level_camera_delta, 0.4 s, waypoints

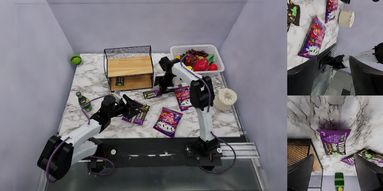R 96 898 573, -17 98 -4, 20 -1 -98, 75. L -26 809 391, 78 35 51, 28 -94 21, 61. Camera 954, 0 86 51, 100 0 0

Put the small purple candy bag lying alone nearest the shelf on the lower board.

R495539498500502503496 L500500500500500500501
